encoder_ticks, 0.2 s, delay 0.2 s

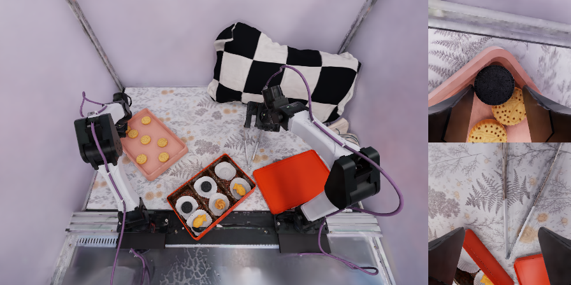R joints 21 91 73 -36 0 26, 364 -148 164, 56 21 -80, 0 -97 -25, 89. L joints 14 121 85 -36 -40 -80, 420 502 49, 8 69 -72, 97 11 21, 55. Camera -122 12 857, 51 2 -86, 1 -100 -2
2287,3086,2880,1644,2051,2338,89,2212,3424,3015,1640,1594,1138,55

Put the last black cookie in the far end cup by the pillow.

2287,3086,2880,1644,2051,2338,89,2216,3426,2999,1657,1612,1147,57
